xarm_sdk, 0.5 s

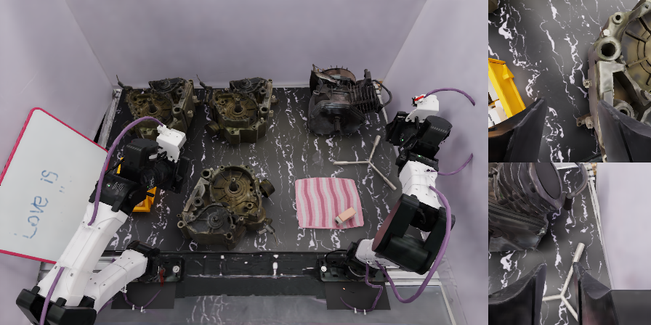R 392 -453 203, 94 -9 -32, -10 -100 -1, 29. L 223 213 204, 68 -30 -67, -42 -91 -1, 52. Camera -183 18 949, 51 0 -86, 0 -100 0
right.set_servo_cartesian([391.6, -452.9, 202.6, -177.9, -71.4, -7.6])
right.set_gripper_position(291)
left.set_servo_cartesian([222.8, 212.6, 203.7, -179.0, -47.8, -25.5])
left.set_gripper_position(518)

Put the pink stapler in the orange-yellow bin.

right.set_servo_cartesian([391.7, -452.8, 202.6, -177.8, -71.4, -7.6])
right.set_gripper_position(282)
left.set_servo_cartesian([213.0, 146.5, 226.7, -178.5, -46.1, -29.8])
left.set_gripper_position(513)
